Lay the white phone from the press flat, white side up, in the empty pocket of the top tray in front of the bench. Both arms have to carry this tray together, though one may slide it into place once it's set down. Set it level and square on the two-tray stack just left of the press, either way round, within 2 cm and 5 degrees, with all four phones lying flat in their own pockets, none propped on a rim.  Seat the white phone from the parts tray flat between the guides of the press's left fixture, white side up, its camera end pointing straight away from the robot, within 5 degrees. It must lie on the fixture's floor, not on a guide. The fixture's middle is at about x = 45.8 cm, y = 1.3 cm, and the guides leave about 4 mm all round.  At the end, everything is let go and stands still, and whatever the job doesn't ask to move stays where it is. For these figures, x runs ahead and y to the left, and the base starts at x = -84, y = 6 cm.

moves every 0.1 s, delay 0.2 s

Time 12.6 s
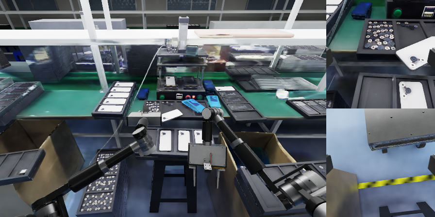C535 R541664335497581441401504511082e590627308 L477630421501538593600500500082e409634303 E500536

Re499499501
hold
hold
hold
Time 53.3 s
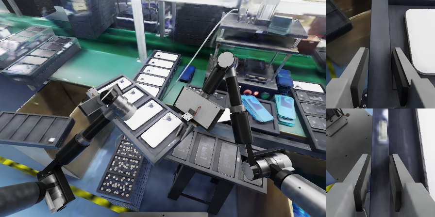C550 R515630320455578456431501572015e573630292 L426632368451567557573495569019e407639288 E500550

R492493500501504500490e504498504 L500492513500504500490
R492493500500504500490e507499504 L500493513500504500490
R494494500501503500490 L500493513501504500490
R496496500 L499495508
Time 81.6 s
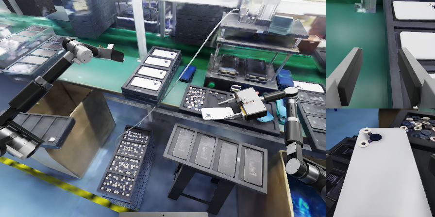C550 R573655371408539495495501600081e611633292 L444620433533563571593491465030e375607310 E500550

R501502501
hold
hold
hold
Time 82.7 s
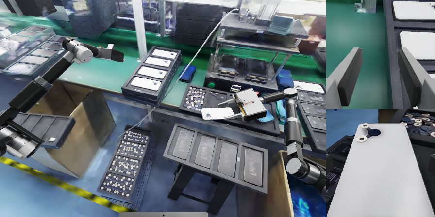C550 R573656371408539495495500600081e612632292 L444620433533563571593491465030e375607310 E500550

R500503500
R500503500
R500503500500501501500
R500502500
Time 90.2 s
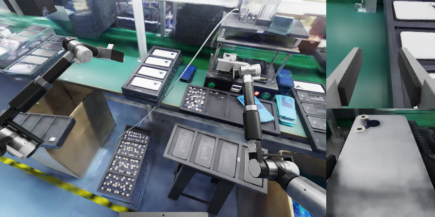C550 R595631442528540587595500470074e580631293 L444620433533563571593491465030e375607310 E500550

R502501502
R502501502500500499490
R502501501
R502501501
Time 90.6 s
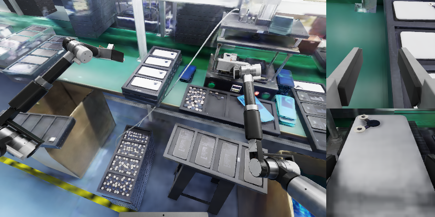C550 R595631443528540587595500470074e580631293 L444620433533563571593491465030e375607310 E500550

R501501501
R501501501e507501501
Re507501501
hold
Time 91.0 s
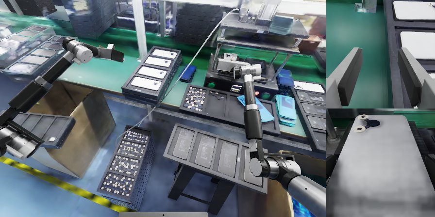C550 R596631443528540587595499470074e581631293 L444620433533563571593491465030e375607310 E500550

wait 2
R500502500
R500504500
R500505499
R500504499501500500490
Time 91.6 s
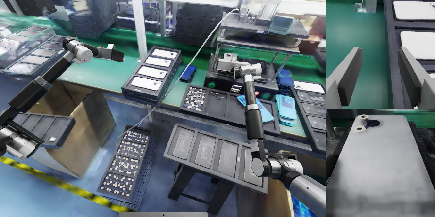C550 R596632443528540587595499470074e583631293 L444620433533563571593491465030e375607310 E500550

R500504499
R501504499
R501503500
R500503500
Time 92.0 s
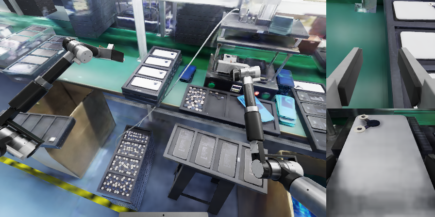C550 R596633443528539588595500470074e583632292 L444620433533563571593491465030e375607310 E500550

R500503500
R500503500
R500503499
R500503499
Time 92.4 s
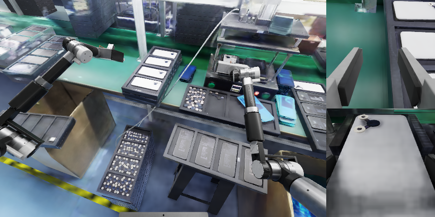C550 R596634443528539588595500470074e583633292 L444620433533563571593491465030e375607310 E500550

R500503500
R500503500
R500503499
R500503499
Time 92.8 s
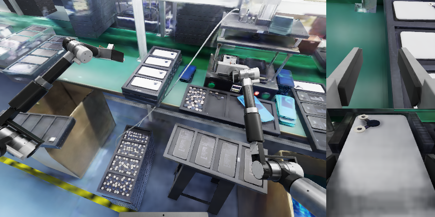C550 R596635443528539588595500470074e583633292 L444620433533563571593491465030e375607310 E500550

R500503500
hold
hold
hold
hold
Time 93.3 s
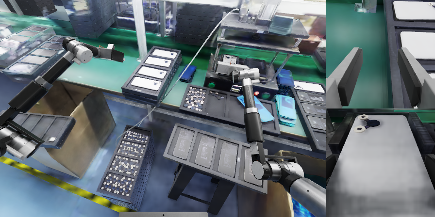C550 R596635443528539588595500470074e583633292 L444620433533563571593491465030e375607310 E500550

hold
R500500500501500500514
R500499500501500500509
R499493497500500500506
R499485494
R492477478
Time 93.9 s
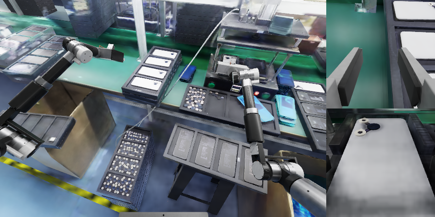C550 R596634442528538588595500469085e582634291 L444620433533563571593491465030e375607310 E500550

R487472463
R485472458
R485471458
R485471457e496511483
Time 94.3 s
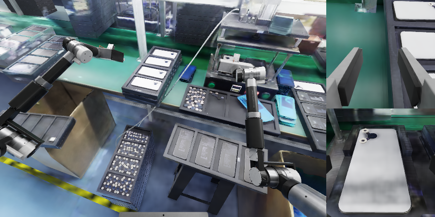C550 R592621427529538588595500469084e580638285 L444620433533563571593491465030e375607310 E500550

R484471458e499509486
R491483477
R498495494
hold
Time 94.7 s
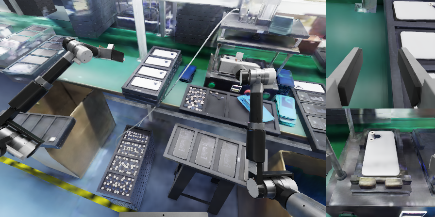C550 R587612414528537588595500469084e578640280 L444620433533563571593491465030e375607310 E500550

hold
hold
hold
hold
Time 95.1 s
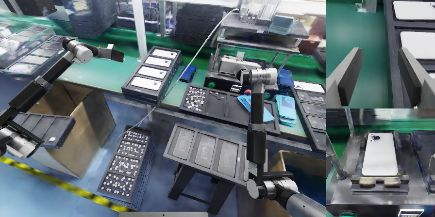C550 R587612414528537588595500469084e578641280 L444620433533563571593491465030e375607310 E500550

hold
hold
hold
hold
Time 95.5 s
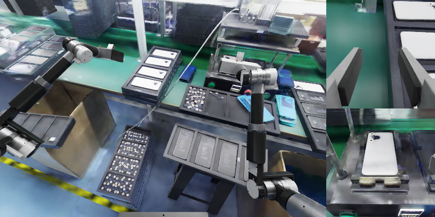C550 R587612414528538588595500469084e578641280 L444620433533563571593491465030e375607310 E500550

hold
hold
hold
hold
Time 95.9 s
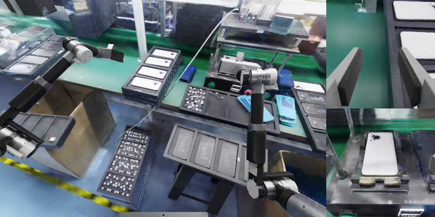C550 R587612414528538588595500469084e578641280 L444620433533563571593491465030e375607310 E500550

hold
hold
hold
hold
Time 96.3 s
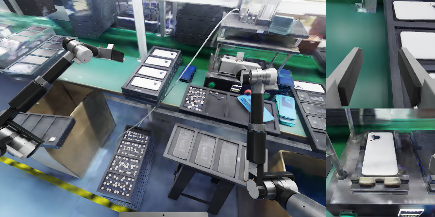C550 R587612414528538588595500469084e578641280 L444620433533563571593491465030e375607310 E500550

done
